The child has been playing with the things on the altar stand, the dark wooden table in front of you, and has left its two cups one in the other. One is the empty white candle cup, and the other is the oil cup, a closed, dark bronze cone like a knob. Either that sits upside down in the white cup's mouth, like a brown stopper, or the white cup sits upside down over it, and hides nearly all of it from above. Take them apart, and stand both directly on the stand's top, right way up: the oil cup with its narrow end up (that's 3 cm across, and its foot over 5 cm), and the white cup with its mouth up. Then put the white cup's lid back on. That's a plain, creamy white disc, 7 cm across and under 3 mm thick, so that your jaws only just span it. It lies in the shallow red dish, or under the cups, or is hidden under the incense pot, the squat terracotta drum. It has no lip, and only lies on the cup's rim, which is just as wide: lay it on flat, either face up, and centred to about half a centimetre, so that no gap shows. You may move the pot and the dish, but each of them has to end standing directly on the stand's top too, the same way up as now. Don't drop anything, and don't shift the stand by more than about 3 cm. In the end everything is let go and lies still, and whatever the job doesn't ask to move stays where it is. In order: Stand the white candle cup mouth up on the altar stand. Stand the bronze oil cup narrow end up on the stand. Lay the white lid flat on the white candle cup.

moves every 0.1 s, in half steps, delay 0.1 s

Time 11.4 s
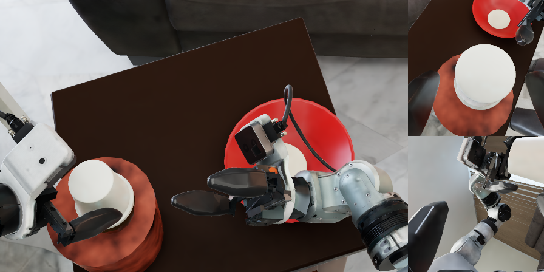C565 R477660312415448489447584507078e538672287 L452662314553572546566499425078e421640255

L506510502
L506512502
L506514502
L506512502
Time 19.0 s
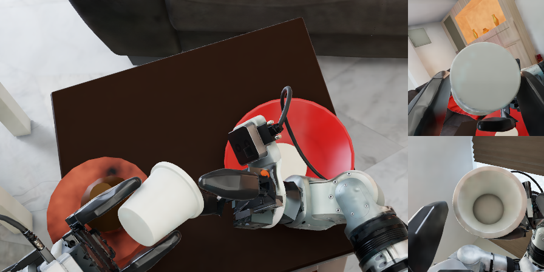C565 R474655310418443493442581510078e535674283 L472652305583468546556546431055e442675242

R490488493499500502460
R498498499500500500460
R500500500500500500460
R500500500500500500460
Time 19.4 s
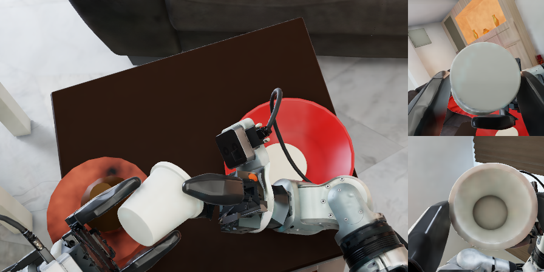C565 R472653309419442493442581510068e533675281 L471652305583468546556546431055e442675242

hold
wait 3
L500502500500500500524
L500502500500500500524
L500502500500500500520
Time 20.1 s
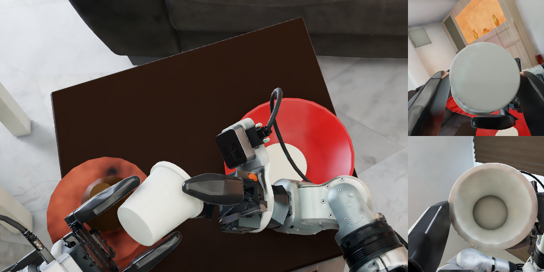C565 R472653309419442493442581510068e533675281 L471652305583468546556546431057e442675242

hold
hold
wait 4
L491504495
L480508490
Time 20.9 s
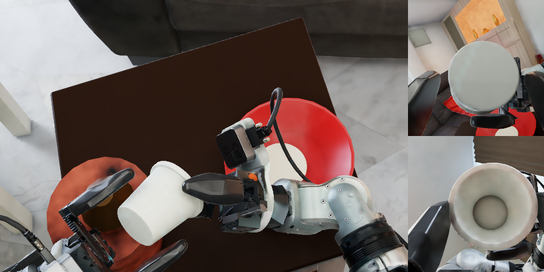C565 R472653309419442493442581510067e533675281 L471652305583468546556546431077e442675242

L471508487
L467506486
L474504488
R503502505506500495490 L474504488
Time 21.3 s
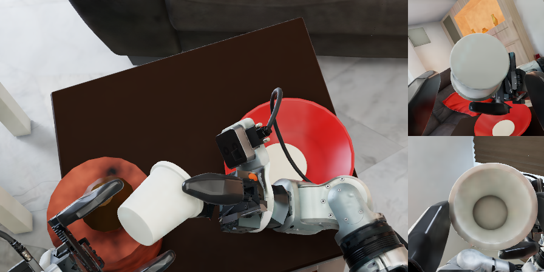C565 R472653309419442493442581510067e534675281 L468654303583468546555546431077e442675240

R507506511510500488490 L471504487
R508508513513502485490 L467506486
R508510515514502483490 L467506486
R506508514512504487490 L474504488e480484490
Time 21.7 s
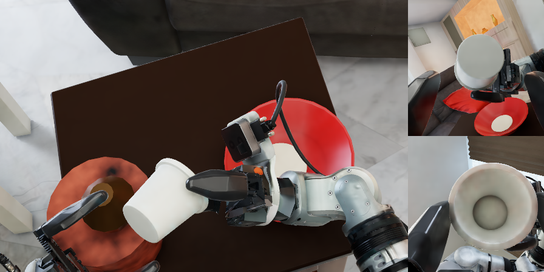C565 R473654310416447490446583514067e535674283 L463656300583468545555546431077e441674239

R511508520515504484490 L476504497492496506500e467474484
R513510525519506479490 L477506501482494511500
R514510528519506479490 L480504504478494510500
R514510528522506477490 L483500507477494512500
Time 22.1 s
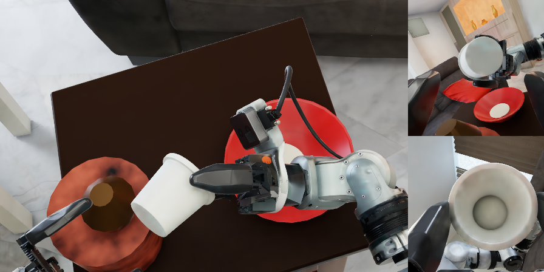C565 R475656312410457487455587523067e538672287 L459658299584476549555544429077e436670236

R515512532522508475490 L481498513475494513500
R514510528521506479490 L484500512479494514500
R510512528520506477490 L487502515476494516500
R507514531523506474490 L486500519474492517500
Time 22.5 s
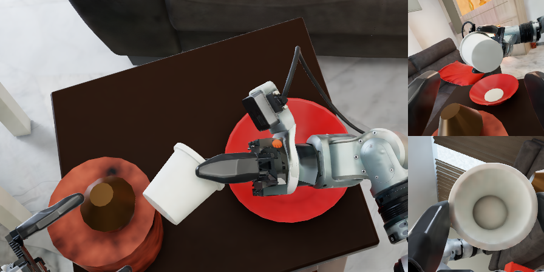C565 R477658317405472485468588534067e542668291 L457659301584490554554537424077e431665234

R504514526520506477490 L486500517479494514500
R504518526520506475490 L488498517479492514500
R505518531523508474490 L488498519476492518500
R503514530522508477490 L491496516478494516500
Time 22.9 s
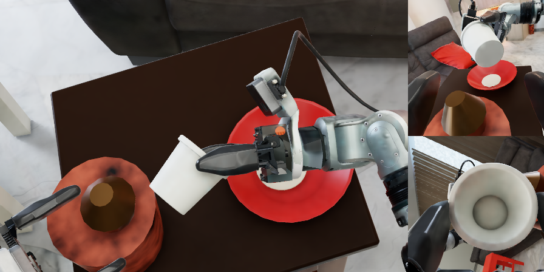C565 R478661320402487484481587545067e543665294 L455660304582507557553530421077e428660234

R501516530520508477490 L492496519479492514500
R500518534523508474490 L492498520477492514500
R503516532522508477490 L491496516479492514500
R503516532522508475490 L491496516477492514500
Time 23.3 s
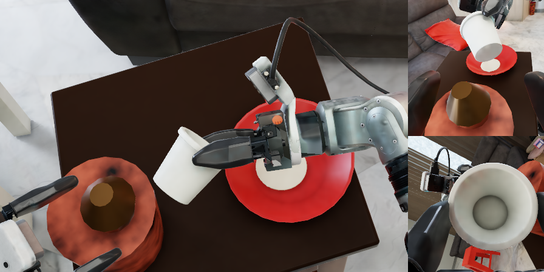C565 R477664324401502486494583555067e544662297 L453660306578523558553524419077e424654235

R501518536523508474490 L491498516474490515500
R500514534522506477490 L491496516479492514500
R500518534522508477490 L492500512477490514500
R499520535525508474490 L491500514476490516500
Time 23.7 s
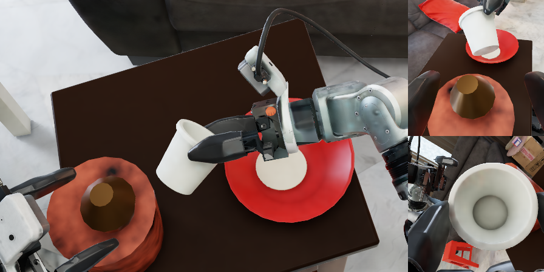C565 R477667327402516489505577564067e543659299 L453661308574537557554518418077e422649238

R499514535524508476490 L492500512479490514500
R499514535524508476490 L490502512477490514500
R499518535525508474490 L491506510474488515500
R499514535524508476490 L491504510476488516500
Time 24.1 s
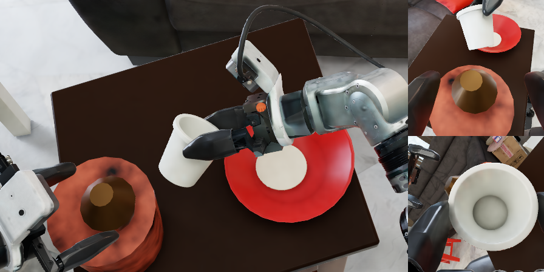C565 R476671331405530493516568571067e542657301 L452661310568550554556512418077e420644242

R496516534524508478490 L489508507476488516500
R494518534524508476490 L487508507476488516500
R492516531524506478490 L487506508478488516500
R492516531524506476490 L487512507478488516500
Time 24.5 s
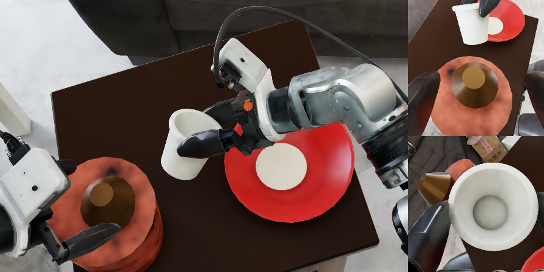C565 R475676335411545500528555579067e540655302 L452662312559565548560505420077e420640248

R491518531526506477490 L487514507476486516500
R491518531526508477490 L487514508478486516500
R491518531526508477490 L487506507486488510500
R489516530526506477490 L486502506494492506500
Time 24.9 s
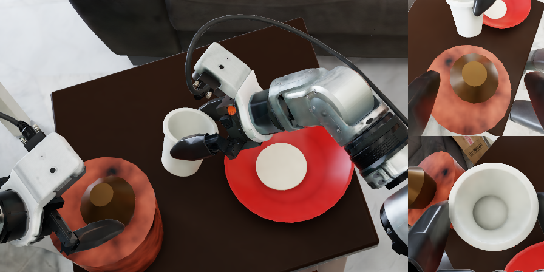C565 R473681337418557508536541584067e537655303 L452665312551576540563499422077e421638254

R489516530526506477490 L487494507501494503500
R491518531526506477490 L491488510504496501500
R493518529525506479490 L493488508504496501500
R494514527525506481490 L491488508504496501500
